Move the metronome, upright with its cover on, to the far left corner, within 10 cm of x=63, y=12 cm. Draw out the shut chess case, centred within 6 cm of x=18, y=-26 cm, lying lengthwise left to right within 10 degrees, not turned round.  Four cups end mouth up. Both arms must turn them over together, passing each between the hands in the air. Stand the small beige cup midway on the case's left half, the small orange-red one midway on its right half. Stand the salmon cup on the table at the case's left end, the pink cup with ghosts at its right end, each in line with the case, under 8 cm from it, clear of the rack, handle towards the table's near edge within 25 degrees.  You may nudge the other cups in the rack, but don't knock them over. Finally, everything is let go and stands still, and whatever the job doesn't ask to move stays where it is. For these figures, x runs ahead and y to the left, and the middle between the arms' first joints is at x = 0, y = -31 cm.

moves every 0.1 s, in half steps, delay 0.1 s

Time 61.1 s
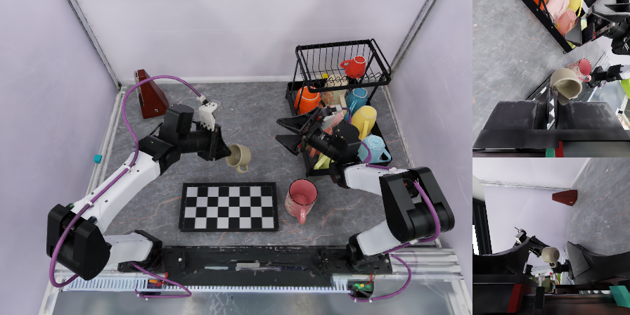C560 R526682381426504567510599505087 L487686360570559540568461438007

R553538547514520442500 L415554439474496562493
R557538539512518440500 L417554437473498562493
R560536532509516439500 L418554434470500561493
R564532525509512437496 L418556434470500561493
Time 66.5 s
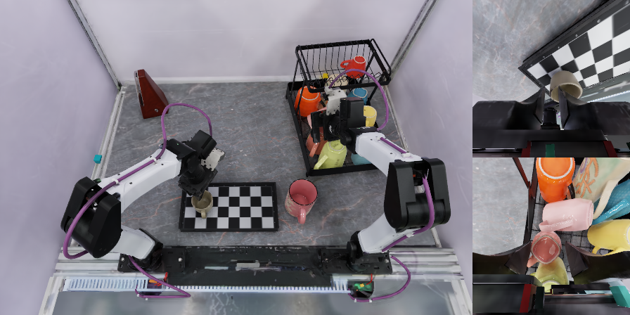C560 R566712397482566573597500524079 L461718341509599513584500446029

R499506498498500501460 L493500490497500503500
R504500501500502500460 L492490488495502504500
R506500500498502501460 L489478484493500504500
R505504496498502499460 L494460487494500502500
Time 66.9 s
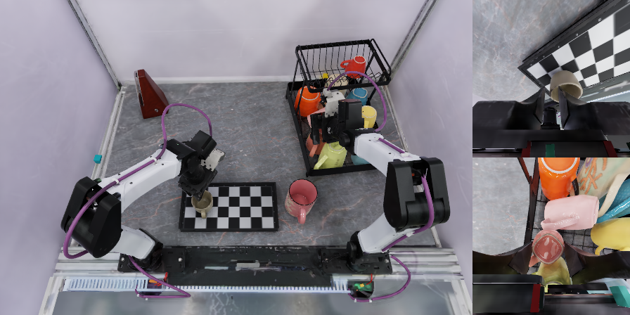C560 R565713396481567572597501525072 L461718340508599512584500446029

R505506494496502499490 L500442492
R503502489491500498490 L514426506502498491500
R506498484489502499490 L522422510504496484500
R505480482487500500490 L526428511501492477500
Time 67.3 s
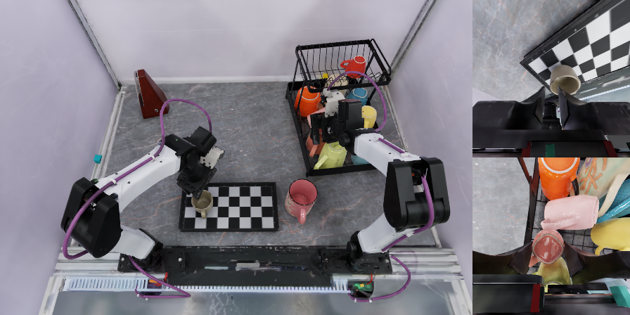C560 R565713396481567572597501525072 L461713340507599510584500445029

R504464478485500498490 L529434508499488469500
R504434478485502500490 L529442512499484463500
R503408480489502499490 L531446514499480461500
R501416483494502502490 L528456509499484467500
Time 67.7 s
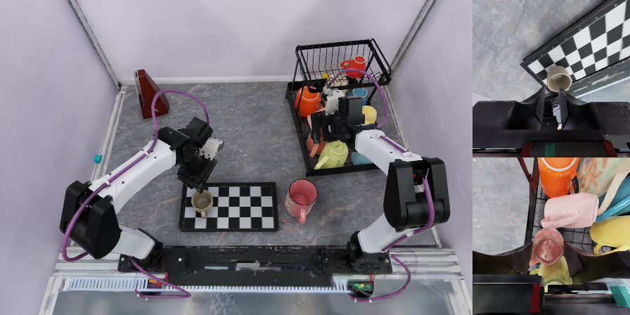C560 R566711395482571568597501524072 L464708342517598511585491449029

R498398492502504506490 L531456514501484468505
R496382501509506508490 L532456518502484466505
R492370507514508511490 L532452522504484465500
R476358511520510517490 L535450525506482463500
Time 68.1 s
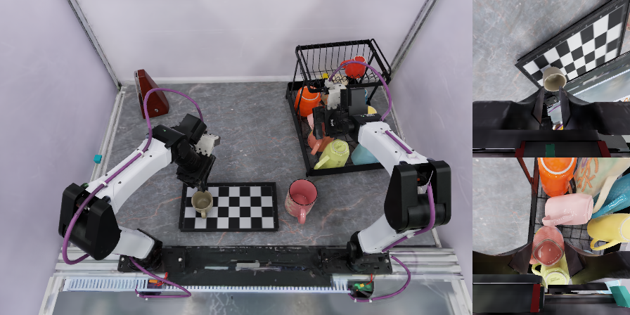C560 R566705394483574565597503523072 L466706343526596509587481455033

R464352511526514524490 L536448525508484462500
R454354514528514525490 L536448525508484462500
R431358508532512532490 L535448525506484463500
R416360506535512540490 L535450525506484463500
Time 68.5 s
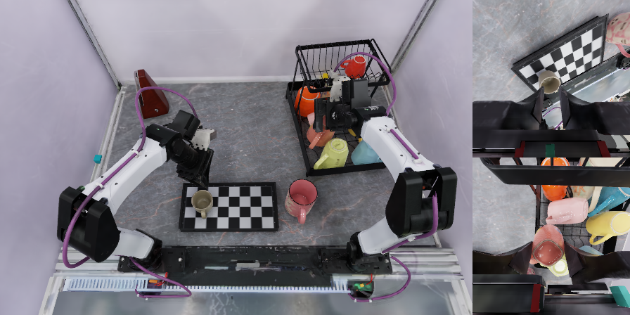C560 R564696393484573567598508516072 L468703345536593511587470461033

R413366503535510542490 L532452524504484463500
R408368500534510546490 L534450523506484463500
R407374496535508548490 L532450522506484463500
R408380494533508549490 L531452520504484463500
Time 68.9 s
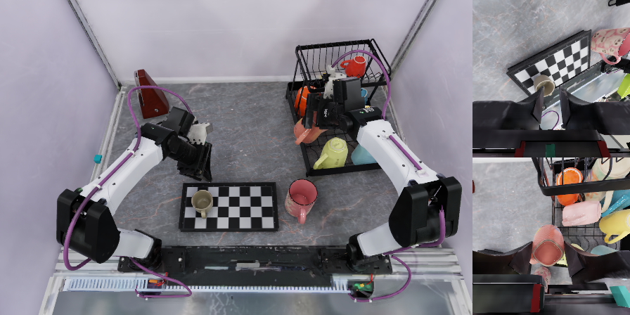C560 R552688391478567571597520511072 L471701348546588514586460468033

R405386488533504555490 L531454520503482462506
R402392487530504560490 L533456519500482458506
R426404495528502552490 L527462513500486465500
R428404504527502557490 L530456516501486462500
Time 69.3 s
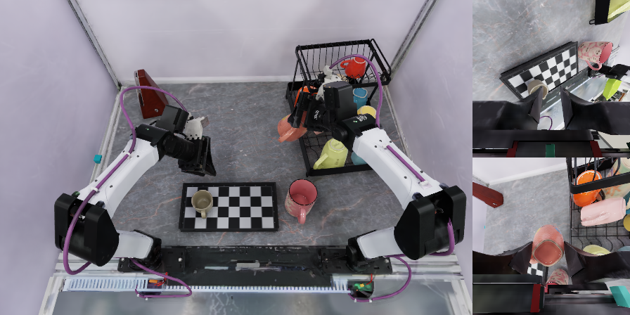C560 R540683387469559575593537509072 L474698351555581519583450475038

R431404514527502563490 L530452518503484460500
R428406517527500569490 L533450521503482455500
R425406516526496574490 L534446523503480453500
R427404513525494578490 L535442527504480451500
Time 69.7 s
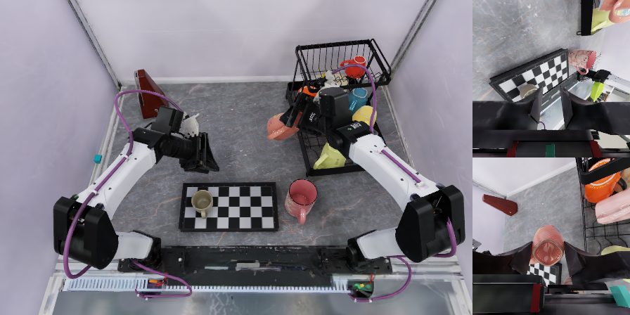C560 R535684388463552577584554504072 L477696353564573523577439482038

R429400513525492578490 L536440529504480451500
R431400508523490579490 L534438530504480451506
R435400505521488579490 L534434530506482450506
R439402499519484578490 L531432528506482450505
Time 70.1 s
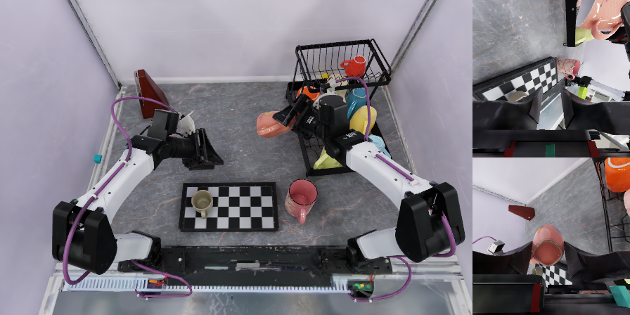C560 R528683389453540578567575502072 L480693356573562530567426491042

R443404492516482577490 L529430529506482450500
R451402483516480577490 L527430528509482452500
R455398476516478577490 L527428528509482452500
R461396468516476575490 L527428528509482452500
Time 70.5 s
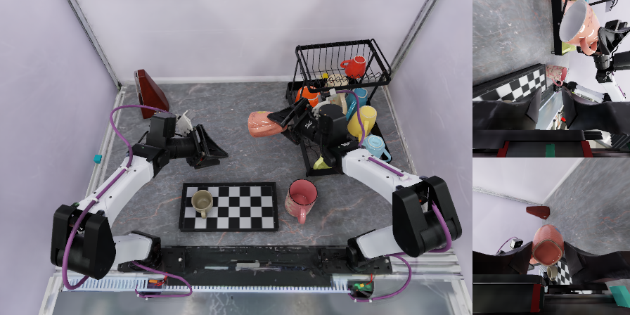C560 R522684387442528576543590500072 L484690360579549537554416499044

R466396462514474575490 L527424528511482451500
R473394452513472573490 L526424524511482451505
R478394446513470571490 L525426520511484453505
R483396455516474556490 L519430515512488463500
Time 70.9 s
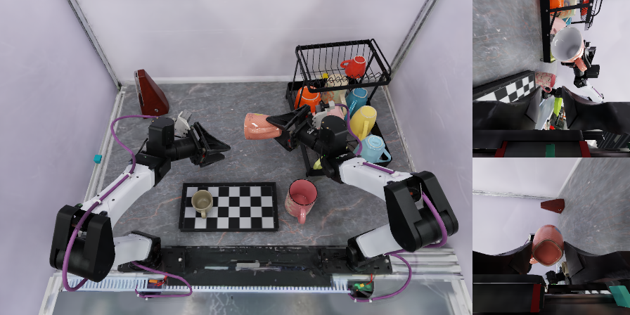C560 R519683382432515572517598495072 L486687363582536546537407505047

R487402456517476549490 L519436513512490469500
R492410459516478541490 L515444510511492474500
R496424457515480537490 L514454506510492476500
R496432464515482531490 L512462505508494479500
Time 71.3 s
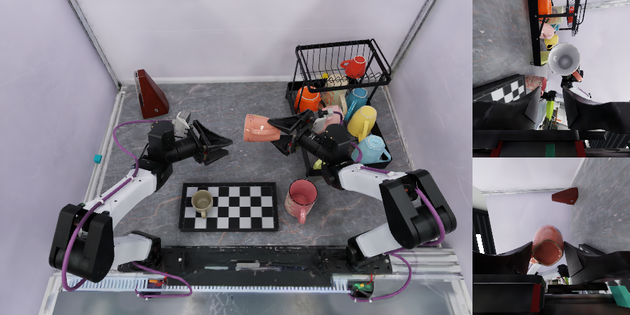C560 R518680377425503566497600492072 L489683365583525550525403506049

R497438470516484525490 L509468503508494483500
R498440473514486521490 L507472504506496486500
R499444475514488519490 L509478502505498488500
R499450475513488517490 L508482500503498491500
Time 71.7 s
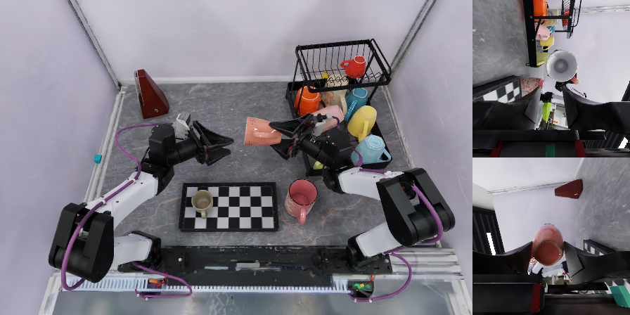C560 R518680375423501564492599489072 L489682365583521552520402507049

R499452475515490516490 L508486500503498491500
R498450480517490514490 L506486500504498493500
R497446484519492513490 L505486503505500494500
R497442488519492513490 L505482503505500494500
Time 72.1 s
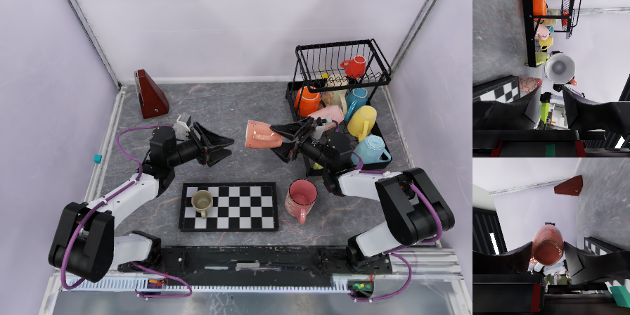C560 R518682373422501563490599487072 L490682365583520552518402508049

R497442488520492511490 L505482503507500494500
R497444488518492511490 L505480503507500494500
R497444488518492511490 L504480501507500494500
R497446490517494509490 L504484501505500496500
